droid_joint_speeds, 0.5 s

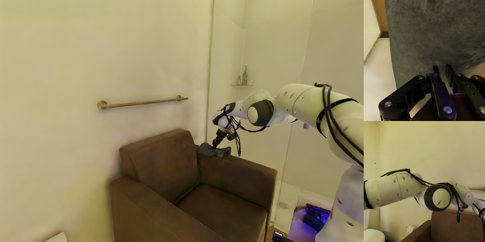R joints -37 76 -5 -47 30 135 -57, 688 -506 -13, 37 3 -93, -3 100 2, 17. Camera 125 533 440, 64 -74 -21, -75 -66 3

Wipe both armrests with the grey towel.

[0.00, -0.02, 0.01, -0.03, -0.01, 0.02, 0.01, 1.00]
